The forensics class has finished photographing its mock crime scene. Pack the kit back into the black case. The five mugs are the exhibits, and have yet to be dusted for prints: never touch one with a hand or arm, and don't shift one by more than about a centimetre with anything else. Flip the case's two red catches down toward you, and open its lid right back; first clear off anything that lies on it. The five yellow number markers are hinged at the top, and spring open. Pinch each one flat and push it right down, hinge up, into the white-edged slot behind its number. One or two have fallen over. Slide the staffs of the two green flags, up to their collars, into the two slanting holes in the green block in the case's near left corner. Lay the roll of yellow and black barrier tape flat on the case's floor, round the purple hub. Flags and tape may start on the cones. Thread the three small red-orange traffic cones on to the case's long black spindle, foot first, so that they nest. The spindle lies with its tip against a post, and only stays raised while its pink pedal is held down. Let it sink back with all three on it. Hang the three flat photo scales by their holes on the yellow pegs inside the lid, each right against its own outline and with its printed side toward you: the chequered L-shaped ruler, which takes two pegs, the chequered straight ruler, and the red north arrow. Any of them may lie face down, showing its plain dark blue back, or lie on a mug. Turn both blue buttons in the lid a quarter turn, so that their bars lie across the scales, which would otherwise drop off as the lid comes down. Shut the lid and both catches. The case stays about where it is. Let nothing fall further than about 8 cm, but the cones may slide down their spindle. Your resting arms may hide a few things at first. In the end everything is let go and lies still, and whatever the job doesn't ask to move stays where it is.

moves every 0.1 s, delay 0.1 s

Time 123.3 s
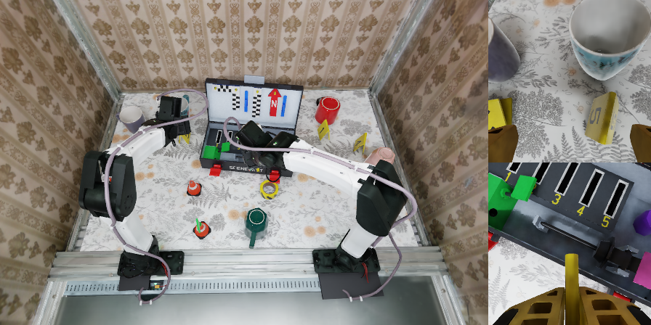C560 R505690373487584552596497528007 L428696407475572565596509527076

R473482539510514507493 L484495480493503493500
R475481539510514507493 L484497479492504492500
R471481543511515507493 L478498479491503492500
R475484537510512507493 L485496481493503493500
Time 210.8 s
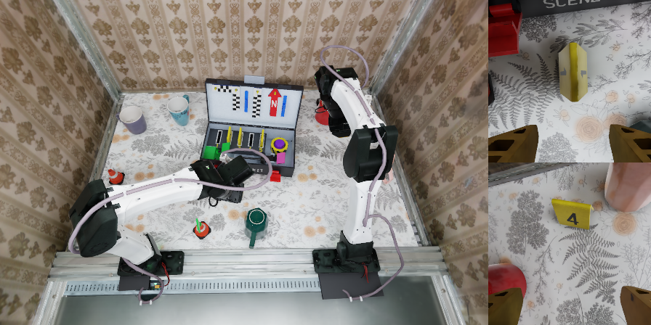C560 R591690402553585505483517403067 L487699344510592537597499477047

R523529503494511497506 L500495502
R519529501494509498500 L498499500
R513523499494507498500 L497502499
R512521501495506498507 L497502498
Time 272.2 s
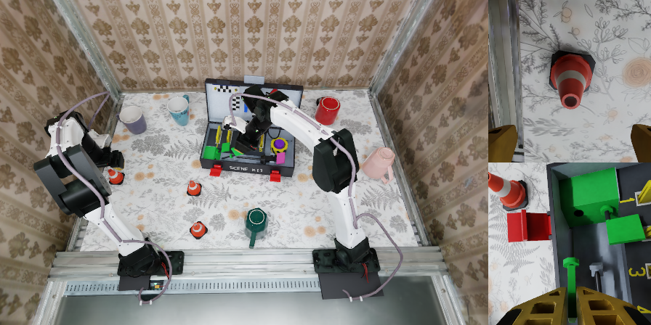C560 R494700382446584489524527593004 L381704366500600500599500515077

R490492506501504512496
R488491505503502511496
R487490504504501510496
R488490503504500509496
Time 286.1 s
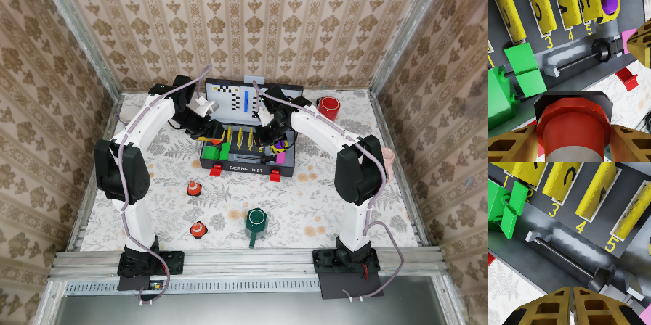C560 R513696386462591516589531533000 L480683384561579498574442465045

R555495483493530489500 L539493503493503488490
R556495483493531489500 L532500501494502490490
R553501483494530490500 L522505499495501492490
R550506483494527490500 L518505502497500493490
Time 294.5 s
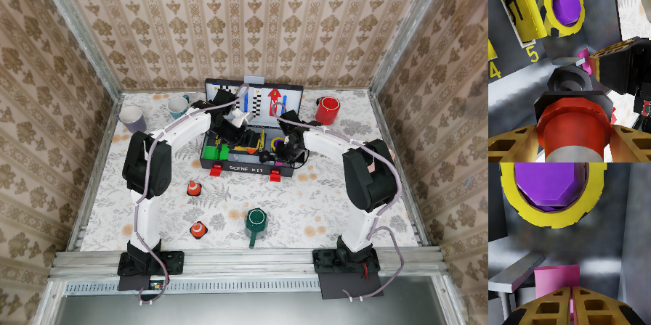C560 R534716381484596521598519488000 L507697382568573493567434466046

R498504502 L515522496497501498490
R498504502 L514520496497501498490
R498504502 L513518497497501498490
R498504502 L512517497497501498490
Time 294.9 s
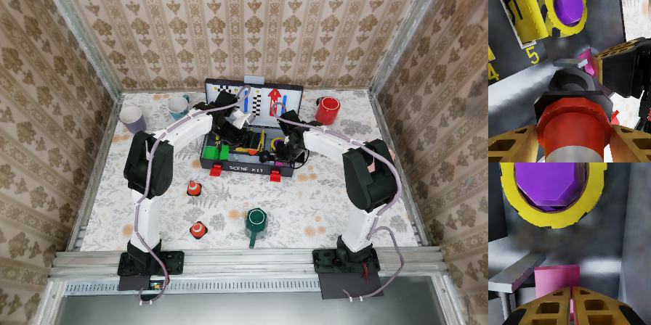C560 R534716381484596521598519488000 L507698382568573493567434466046

R497504502 L512517497497501498490
R497504502 L512516497497501498490
R498504502 L510514497498501498490
R498504502 L507507498
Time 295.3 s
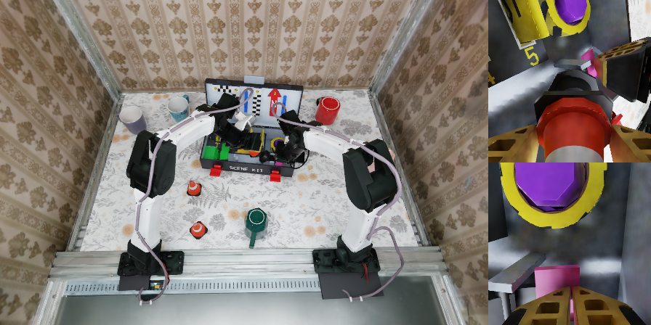C560 R534716381484596521598519488000 L510702382568573492567434466046

R498504502 L503501499
R498504502
R498504502 L499498499
R498504502 L499498499
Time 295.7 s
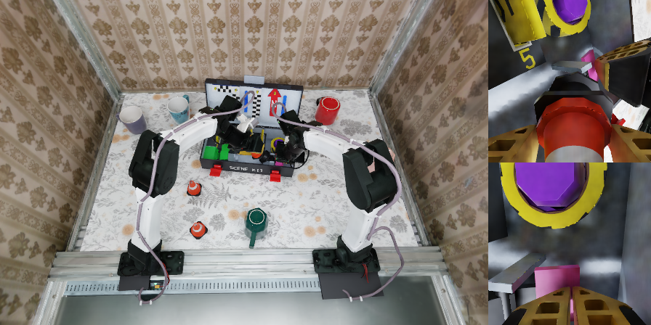C560 R534716381484596521598519488000 L511703381569572491566433466046

R497504502 L499498499
R497504502 L499498499
R498504502 L499498499
R498504502 L499498499
R498504502 L499498499
R498504502
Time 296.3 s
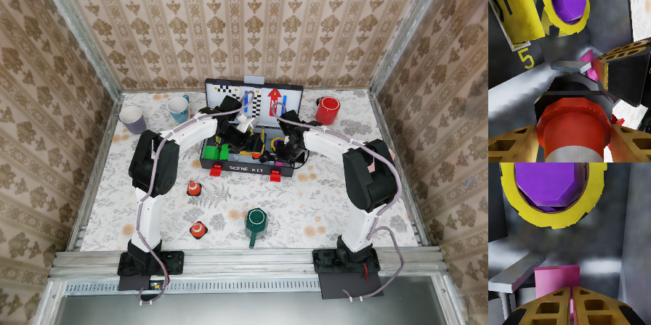C560 R534716381484596521598519488000 L511703381569572491566433466046

R498504502
R498504502 L499499500500500500514
R497504502 L499499500500500500509
R497504502 L499499500500500500505
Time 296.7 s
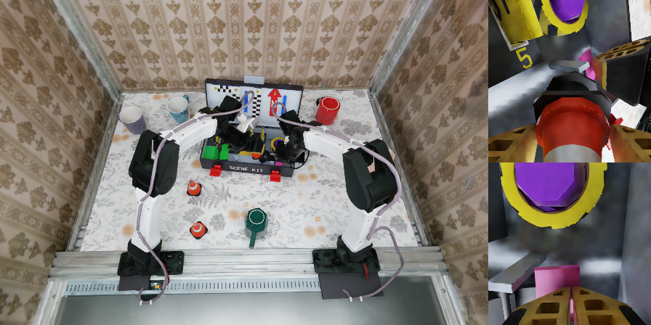C560 R534716381484596521598519488000 L511702381570570490564431467056

R498504502 L497501502
R498504502 L497502503
R498504502 L497502502
R498504502 L497502502
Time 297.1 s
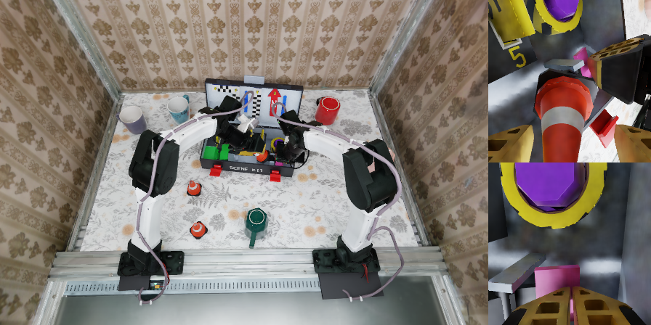C560 R534716381484596521598519488000 L511702380571570489564430467054

R498504502 L497502502
R498504502 L497502502
R497504502 L498502501
R497504502 L498501501
R498504502 L491493501
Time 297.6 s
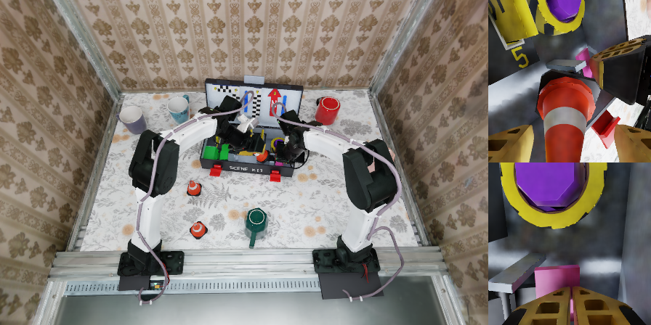C560 R534716381484596521598519488000 L511702381570571490565431467054

R498504502 L484485502
R498504502 L477476501
R498504502 L470466503
R498504502 L470459498502501501500
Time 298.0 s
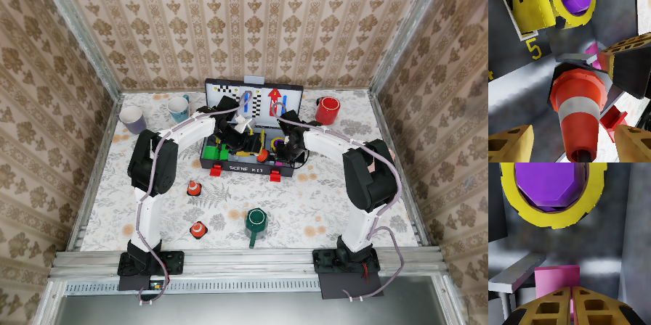C560 R534716381484596521598519488000 L505703381568573489567433469054

R498504502 L474455491503503502500
R498504502 L479460479503505505500
R498504502 L479467470502506509500
R497504502 L476477463500507513500
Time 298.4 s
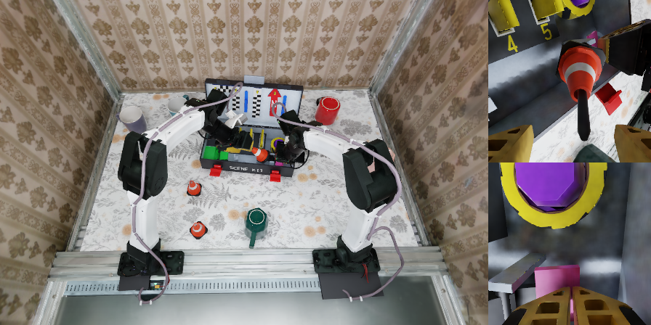C560 R534716381484596521598519488000 L498694378564576489569436466054

R497504502 L473484458499509515500
R498504502 L476490459499508514500
R498504502 L475497455498509515500
R498504502 L473502453498510517500
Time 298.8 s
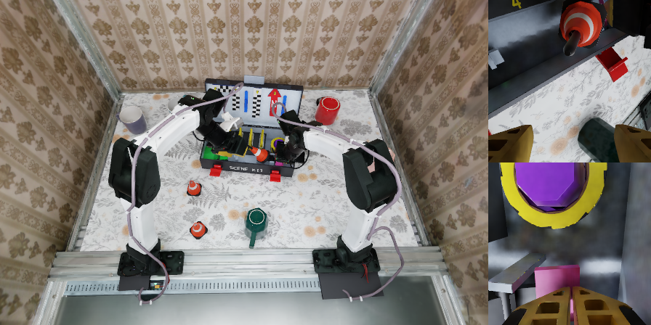C560 R534716381484596521598519488000 L492691368553583485575446462054

R498504502 L473502456498509516500
R498504502 L472503456499510517514
R498504502 L471504455500510517514
R498504502 L472504457500510516509
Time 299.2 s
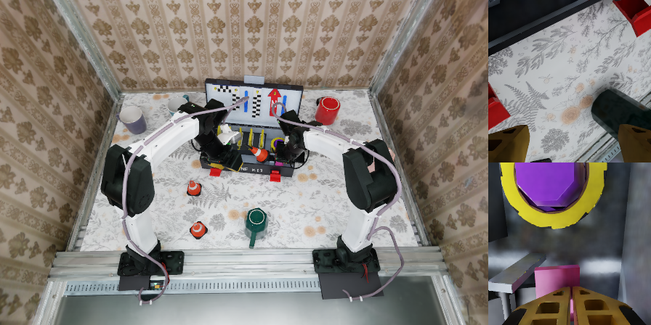C560 R534716381484596521598519488000 L486694357538590480578457455067

R498504502 L471505457500510517500
R497504502 L470506458501510517500
R497504502 L471506460500509517500
R498504502 L470506460501510517506
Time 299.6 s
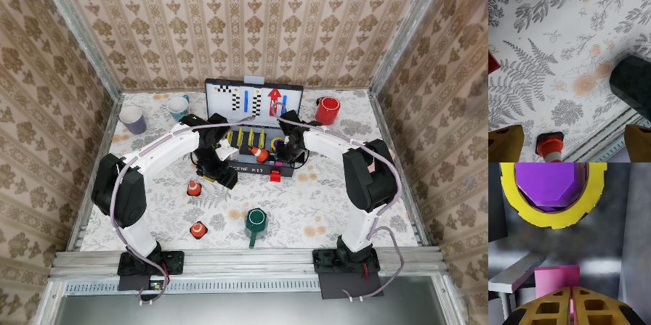C560 R534716381484596521598519488000 L480697344522595478579469447068

R498504502 L469507460502510517506
R498504502 L470506462502509516500
R497504502 L471505464502509516505
R498504502 L473504469503507515505
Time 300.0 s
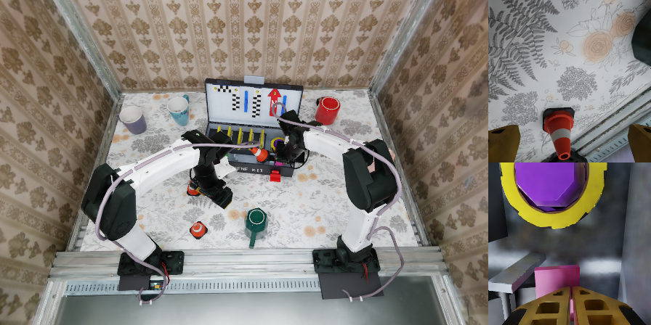C560 R534716381484596521598519488000 L474701333507598479576481437075

R498504502 L473504471503506514500
R498504502 L476502477502504512500
R498504502 L479500482502502511500
R497504502 L481500484501501510500
